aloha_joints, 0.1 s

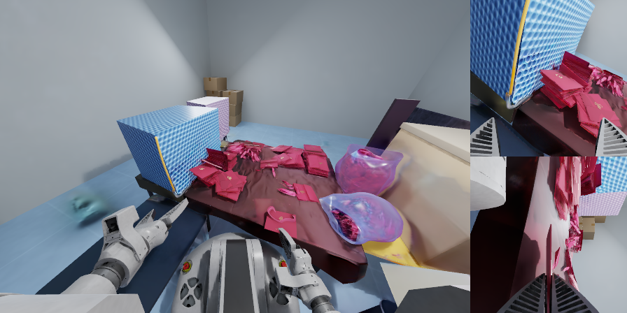R joints -127 -24 -14 -119 -77 -19 -19, 202 -202 63, 96 8 -25, 25 2 97, 4. L joints 142 -16 -10 -167 -18 32 -11, 204 253 234, 92 -2 -39, 12 -94 32, 119. Base. Camera -115 25 661, 85 -3 -53, -2 -100 2
[2.471, -0.287, -0.168, -2.908, -0.314, 0.554, -0.186, 0.99, -2.219, -0.424, -0.239, -2.081, -1.344, -0.328, -0.323, 0.04, 0.000, 0.000, 0.000]

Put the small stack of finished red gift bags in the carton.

[2.471, -0.287, -0.168, -2.908, -0.314, 0.554, -0.186, 0.99, -2.229, -0.428, -0.236, -2.096, -1.346, -0.331, -0.318, 0.00, 0.000, 0.000, 0.001]
